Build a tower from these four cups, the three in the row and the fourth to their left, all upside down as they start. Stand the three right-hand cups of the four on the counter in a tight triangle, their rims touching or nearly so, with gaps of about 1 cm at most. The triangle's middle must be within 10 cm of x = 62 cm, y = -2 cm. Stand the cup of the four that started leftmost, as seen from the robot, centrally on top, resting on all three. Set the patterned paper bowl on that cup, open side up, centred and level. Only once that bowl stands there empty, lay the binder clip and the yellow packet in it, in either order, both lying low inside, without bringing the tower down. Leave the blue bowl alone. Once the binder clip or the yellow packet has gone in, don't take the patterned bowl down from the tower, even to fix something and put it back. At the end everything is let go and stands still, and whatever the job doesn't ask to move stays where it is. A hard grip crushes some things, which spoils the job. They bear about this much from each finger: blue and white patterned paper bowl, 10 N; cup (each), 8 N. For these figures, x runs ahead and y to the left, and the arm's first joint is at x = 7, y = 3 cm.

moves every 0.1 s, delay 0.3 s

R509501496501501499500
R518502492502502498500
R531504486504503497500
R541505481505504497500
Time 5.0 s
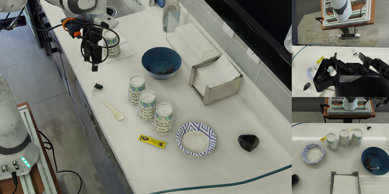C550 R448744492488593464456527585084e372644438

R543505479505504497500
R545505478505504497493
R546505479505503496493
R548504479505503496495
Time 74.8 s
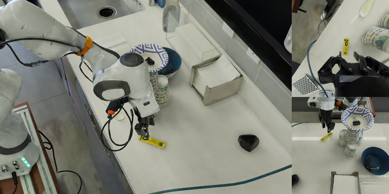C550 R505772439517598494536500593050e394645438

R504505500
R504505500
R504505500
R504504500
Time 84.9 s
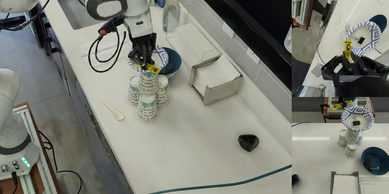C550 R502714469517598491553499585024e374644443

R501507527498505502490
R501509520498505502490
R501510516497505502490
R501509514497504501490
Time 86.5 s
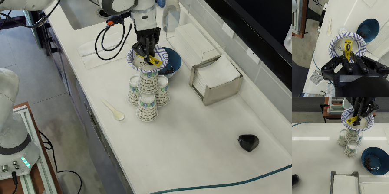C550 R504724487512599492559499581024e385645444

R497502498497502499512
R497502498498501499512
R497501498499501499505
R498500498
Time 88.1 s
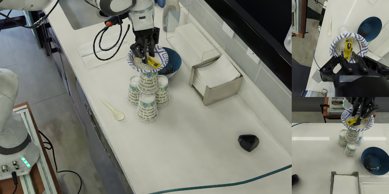C550 R503725486514598489560500580035e383645444

hold
R499491501
R499482500
R491469496
R482457493
R477458492
R476462493
R482476496501499503500
R489487499501499503500
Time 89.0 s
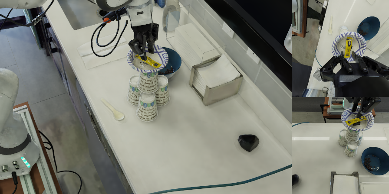C550 R501716484516598489561499579035e379644444

R494495501501499504500
R496499501501499504500
R496500502501499504500
R497499502501498504500
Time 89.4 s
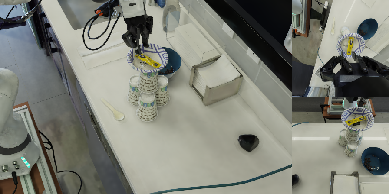C550 R497710482517598489561499579035e374645444

R498499502501499503500
R500498502
R502498502
R503499501
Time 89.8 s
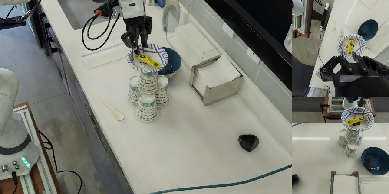C550 R496710482514598489560500580035e374645444

R503500501
R502501500
hold
hold
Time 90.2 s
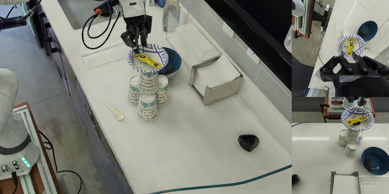C550 R496710483513599490560500580035e375644444

hold
hold
hold
hold
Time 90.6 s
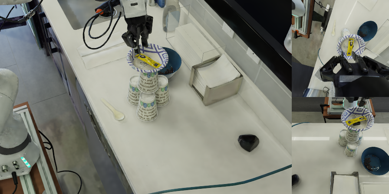C550 R496710483513599490560500580035e376644444

hold
hold
hold
hold
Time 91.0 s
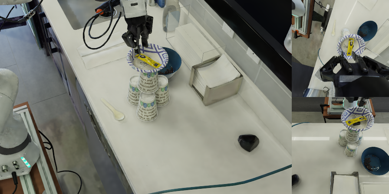C550 R496710483513599490560500580035e376644444

hold
hold
hold
hold
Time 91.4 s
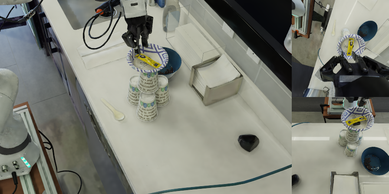C550 R496710483513599490560500580035e376644444

done
